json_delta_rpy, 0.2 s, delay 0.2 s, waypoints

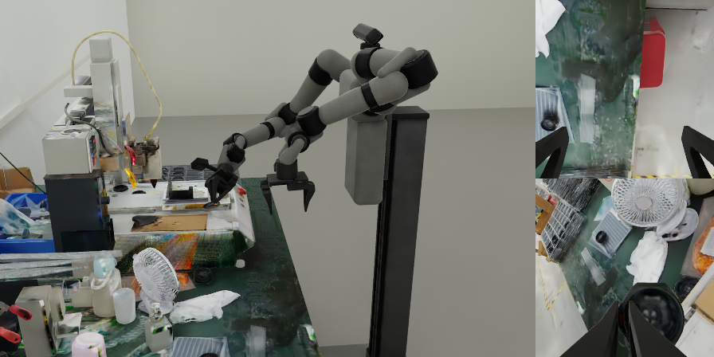R 474 101 241, 27 85 -44, 56 -52 -65, 8. L 280 357 313, -4 2 -100, -100 -4 4, 89. Camera 472 1804 931, -9 -94 -34, -100 9 0

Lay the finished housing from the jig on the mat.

{"right": {"position": {"x": -38.1, "y": 49.1, "z": -18.3}, "rotation": {"roll": -10.0, "pitch": -6.7, "yaw": 9.1}, "grip": 0.00}, "left": {"position": {"x": 0.6, "y": 0.0, "z": -0.4}, "rotation": {"roll": -0.2, "pitch": -0.1, "yaw": -0.1}}}
